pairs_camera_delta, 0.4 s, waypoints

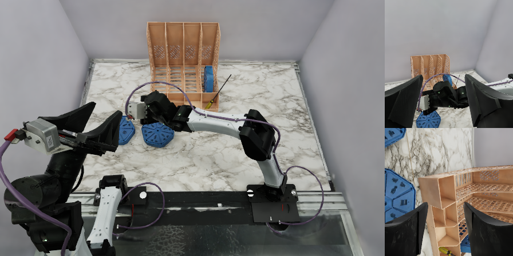R -158 -94 961, -59 -31 74, 9 -94 -32, 56. L -196 -36 508, 35 -93 11, 90 30 -31, 70. Camera 967, 3 -48 -88

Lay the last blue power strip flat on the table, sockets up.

R: position x=+113 y=-71 z=+22 rotation rx=-15.7 ry=-5.0 rz=+43.4 grip=-1 | L: position x=+0 y=+0 z=+0 rotation rx=+0.1 ry=+0.0 rz=+0.0 grip=+1
